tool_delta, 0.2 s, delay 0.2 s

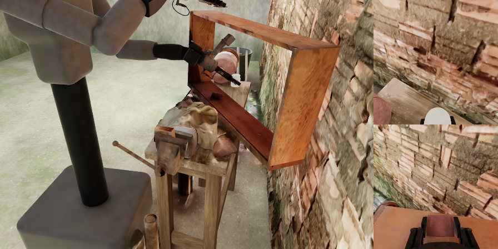R 124 109 1133, 84 34 43, 46 0 -89, 44. L 229 449 1192, 78 59 22, 28 0 -96, 42. Camera 516, 0 50 87, 100 0 0

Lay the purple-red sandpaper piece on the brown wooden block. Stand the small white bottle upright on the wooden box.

R487513461498500500494 L493500450500500501485
